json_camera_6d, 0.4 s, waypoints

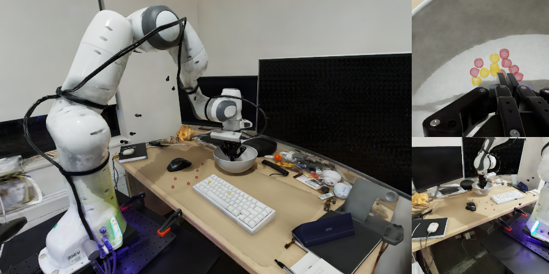R 130 119 1009, 5 94 33, -85 -13 51, 8. Camera 503, -4 -94 -34
{"arm": {"position": [0.130, 0.119, 1.009], "rotation": [-0.522, 0.309, -0.795, -0.851, -0.134, 0.507], "gripper": 0.008}}

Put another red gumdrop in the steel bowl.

{"arm": {"position": [0.132, 0.121, 1.010], "rotation": [-0.502, 0.313, -0.807, -0.864, -0.141, 0.483], "gripper": 0.000}}
